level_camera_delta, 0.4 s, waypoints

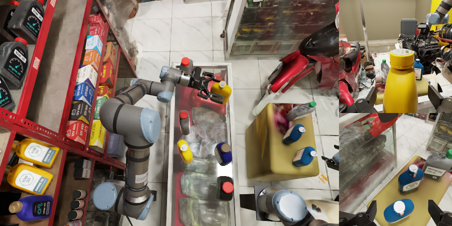R 684 1192 205, -39 77 51, 80 1 60, 88. L 159 1107 538, 94 24 -25, -26 0 -97, 88. Camera 1246, -9 93 35, 100 10 0

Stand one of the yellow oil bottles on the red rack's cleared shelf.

R500500500500500499499 L502504500500500500460
